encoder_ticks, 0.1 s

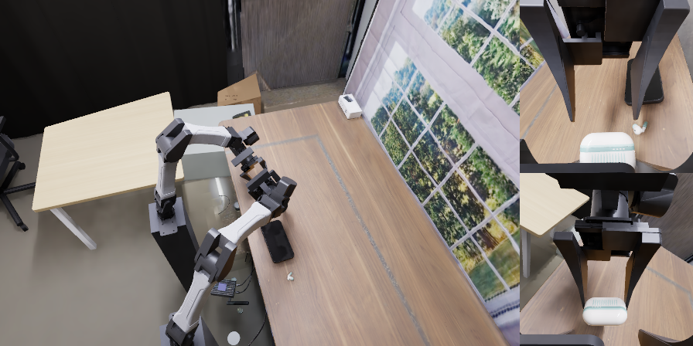R joints 35 131 113 -23 -50 -63, 422 178 127, -5 90 -43, 87 25 43, 73. L joints 18 108 73 -38 67 98, 417 237 100, 39 -84 -38, -88 -22 -42, 57. Camera 191 -502 1197, 16 57 -80, 96 -27 0
2451,3543,3331,1788,1481,1336,73,2250,3272,2874,1614,2808,3164,57

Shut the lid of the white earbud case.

2464,3560,3340,1804,1489,1350,74,2250,3272,2874,1614,2808,3164,16
